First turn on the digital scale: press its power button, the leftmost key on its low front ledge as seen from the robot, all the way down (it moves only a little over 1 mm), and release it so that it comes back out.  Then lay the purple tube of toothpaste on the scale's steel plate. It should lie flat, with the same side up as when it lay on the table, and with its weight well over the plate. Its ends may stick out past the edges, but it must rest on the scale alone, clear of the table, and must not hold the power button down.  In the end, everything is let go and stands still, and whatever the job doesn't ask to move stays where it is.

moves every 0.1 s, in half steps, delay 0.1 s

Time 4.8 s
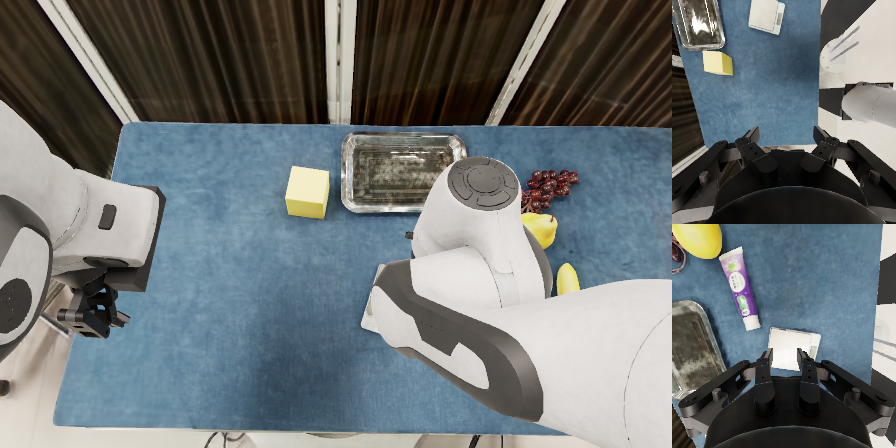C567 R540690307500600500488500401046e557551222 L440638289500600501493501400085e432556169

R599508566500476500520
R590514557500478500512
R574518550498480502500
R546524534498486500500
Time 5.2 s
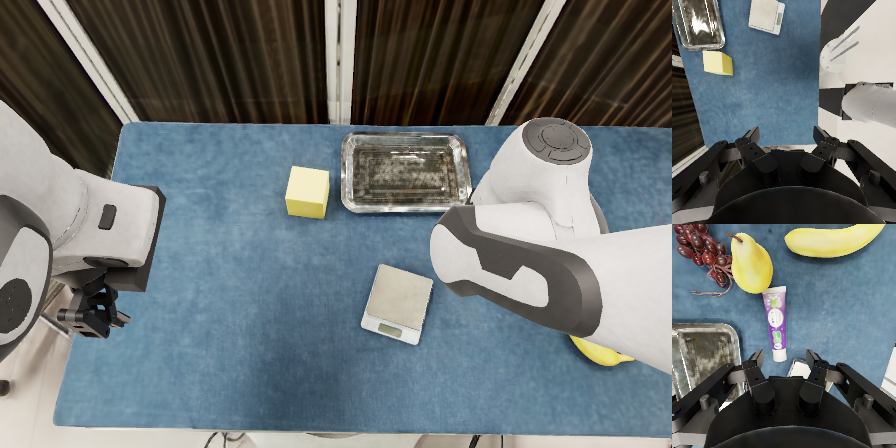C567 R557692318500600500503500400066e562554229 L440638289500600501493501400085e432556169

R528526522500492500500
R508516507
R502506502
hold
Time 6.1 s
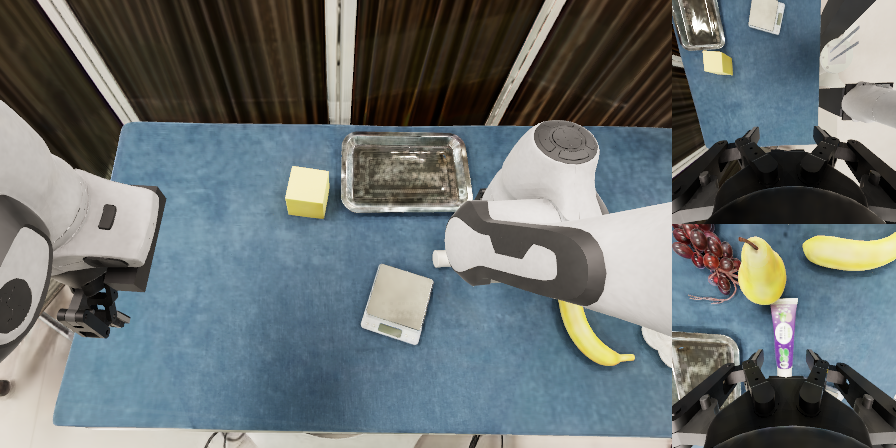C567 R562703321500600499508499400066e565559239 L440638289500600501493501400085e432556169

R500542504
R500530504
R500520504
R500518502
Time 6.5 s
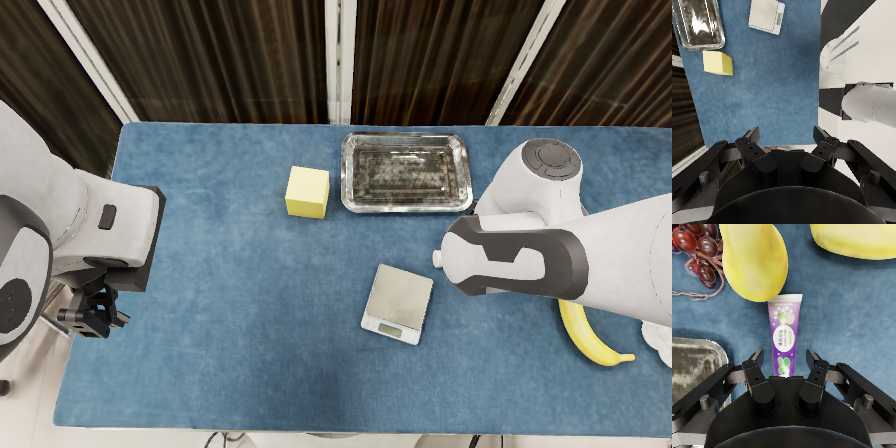C567 R563710321500600499509499400066e567562244 L440638289500600501493501400085e432556169

R500510502502500500460
R500504502502500500460
R500500502500500500460
R500500500500500500460
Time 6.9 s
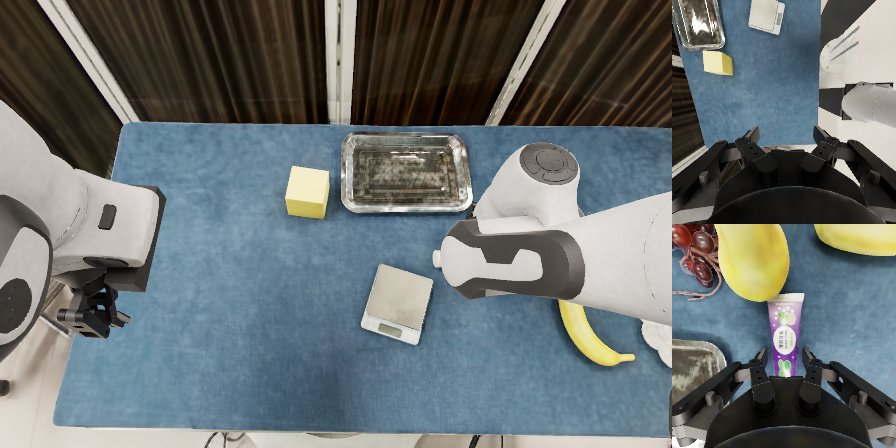C567 R563711321500600500509500400045e567563245 L440638289500600501493501400085e432556169

R500500500500500500460
R500502500500500500463
R500502500500500500463
R500502500500500500463
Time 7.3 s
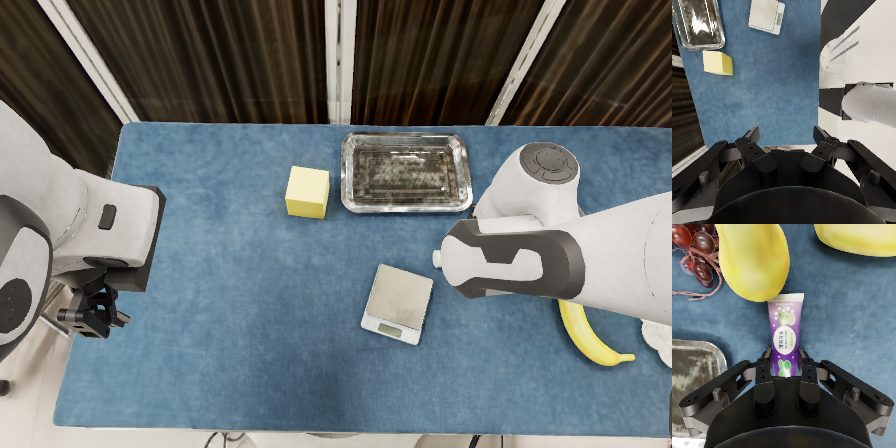C567 R563711321500600500509500400037e567563245 L440638289500600501493501400085e432556169

R480492498
R460484495
R439448487
R439414483
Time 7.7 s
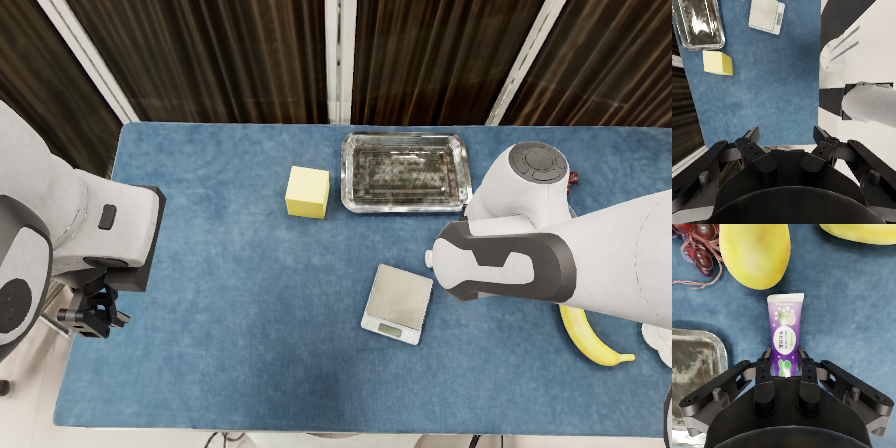C567 R557709321500600500510500400037e565561243 L440638289500600501493501400085e432556169

R431416463
R418444444
R411488433
R418500440
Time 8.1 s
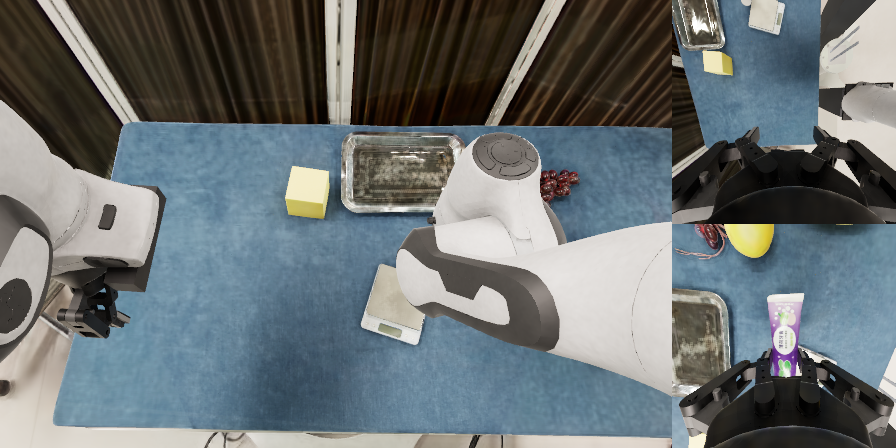C567 R541696312500600499510499400037e558554230 L440638289500600501493501400085e432556169

R441516457
R456528469
R477534484
R486534493
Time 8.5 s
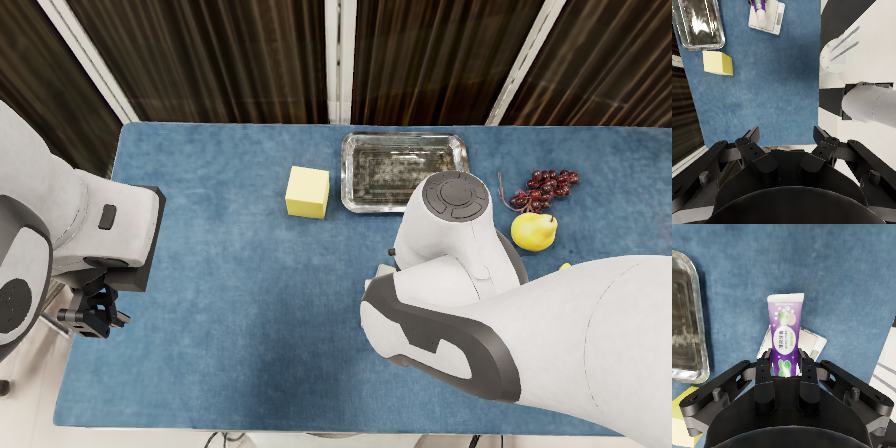C567 R529701303500600499510499400037e555554229 L440638289500600501493501400085e432556169

R494526498
R498522500
R498516502
R498514502
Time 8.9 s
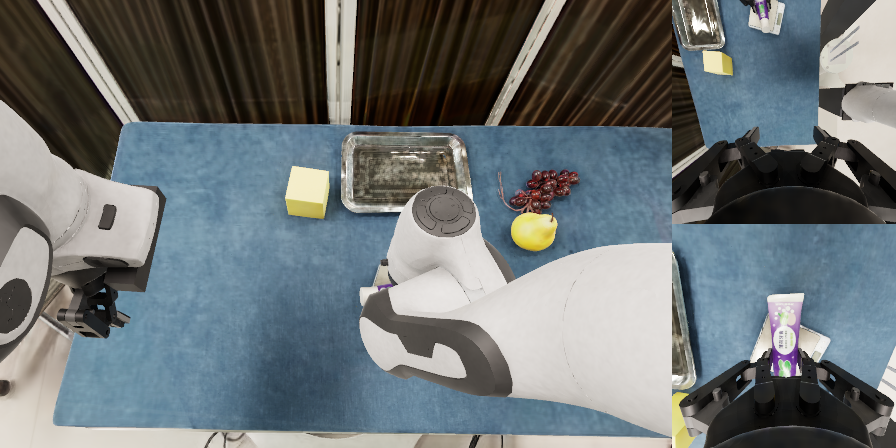C567 R528705302500600499509499400037e555556233 L440638289500600501493501400085e432556169

R500506504
hold
hold
hold
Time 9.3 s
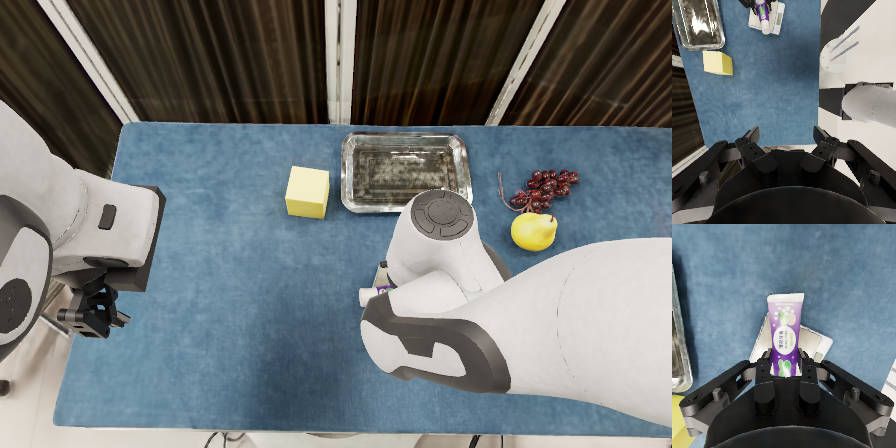C567 R528707302500600500509500400037e555556235 L440638289500600501493501400085e432556169

hold
R500498502500500500528
R500498500500500500528
R500498500500500500528
R500498498500500500520
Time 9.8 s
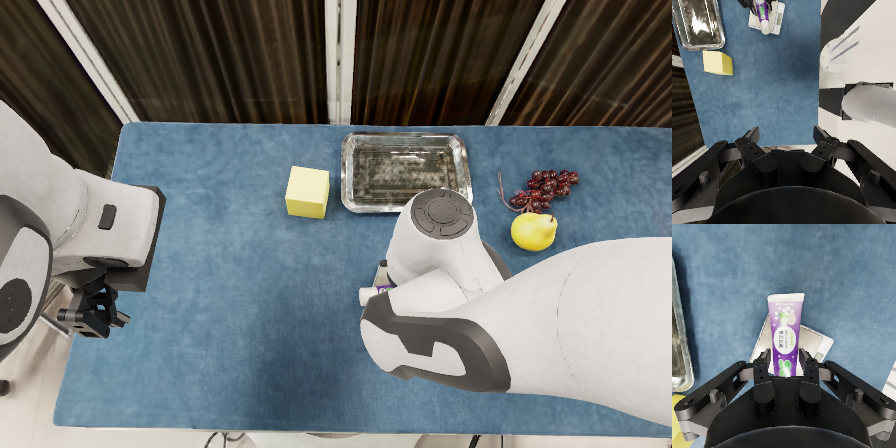C567 R528707303500600500509500400048e555556234 L440638289500600501493501400085e432556169

R500468498500500500512
R500438498
R500400498500500500521
R500390494498500500521
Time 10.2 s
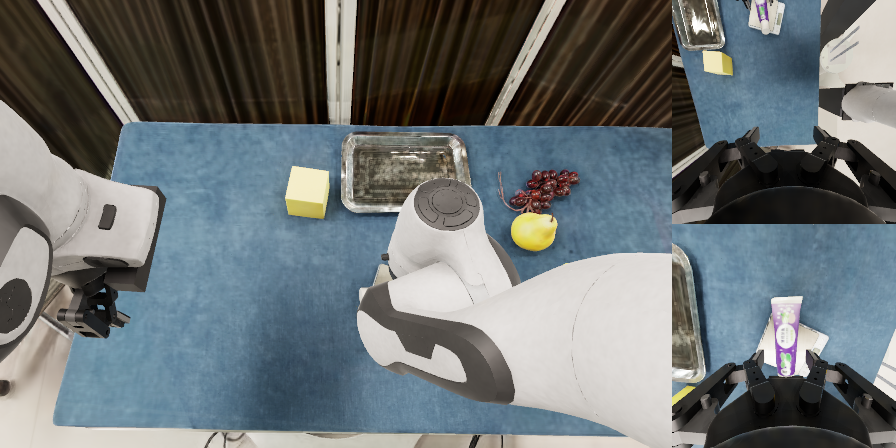C567 R528695303500600501509501400068e554553225 L440638289500600501493501400085e432556169

R500414494498500500517
R500442496498500500509
R500482500
hold
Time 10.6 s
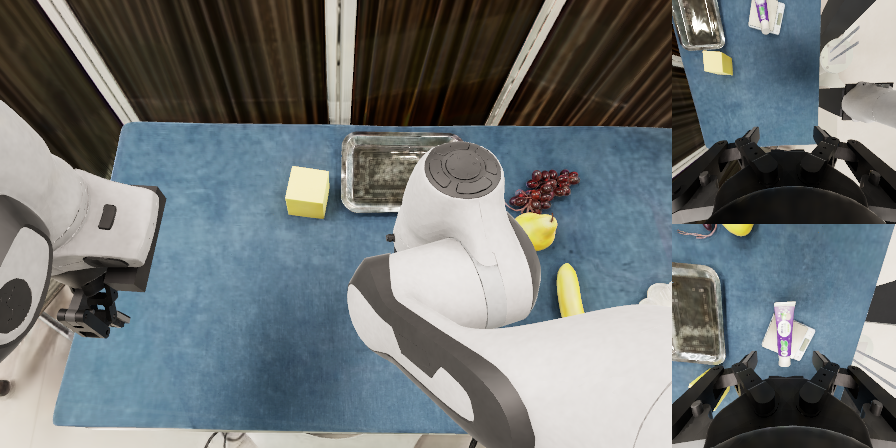C567 R527681303500600500509500400085e553549212 L440638289500600501493501400085e432556169

hold
hold
hold
hold
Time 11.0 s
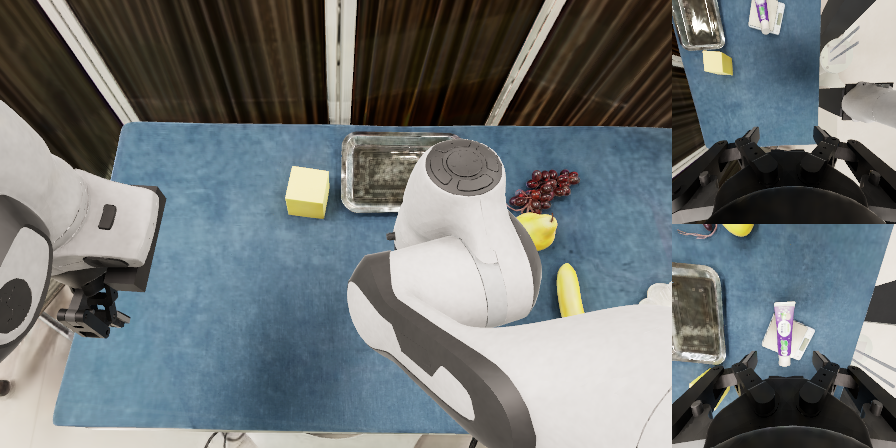C567 R528682303500600500509500400085e553549212 L440638289500600501493501400085e432556169

hold
hold
hold
hold
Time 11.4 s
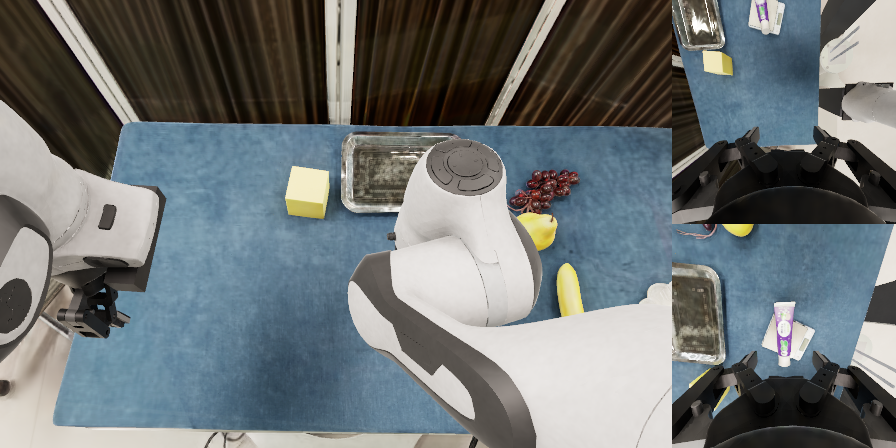C567 R528682303500600499509499400085e553549212 L440638289500600501493501400085e432556169

hold
hold
hold
hold
